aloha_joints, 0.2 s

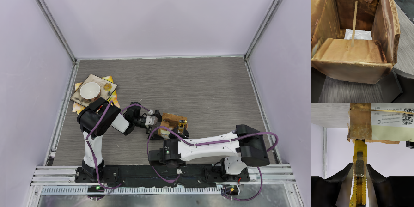R joints 87 91 64 -77 47 -75, 158 -90 172, 72 -19 -67, 22 97 -5, 24. L joints -34 115 35 54 67 31, 214 -20 36, -23 -96 -17, -96 24 -10, 81. Camera -171 -2 956, 51 3 -86, 0 -100 -3
[-0.588, 2.007, 0.604, 0.935, 1.166, 0.539, 0.93, 1.522, 1.589, 1.110, -1.336, 0.812, -1.307, 0.28]

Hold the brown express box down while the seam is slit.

[-0.589, 2.004, 0.607, 0.934, 1.142, 0.535, 0.81, 1.592, 1.641, 1.163, -1.425, 0.773, -1.194, 0.00]
